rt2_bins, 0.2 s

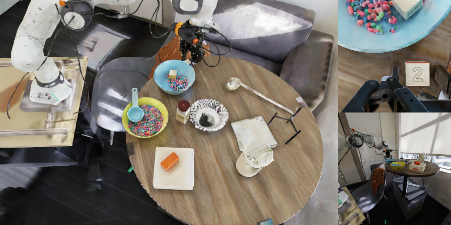R 692 -40 22, -20 -27 -94, -59 80 -11, 55. Camera 584 -793 840, 2 51 -86, 100 -3 0

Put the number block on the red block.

0 129 128 128 128 127 128 104
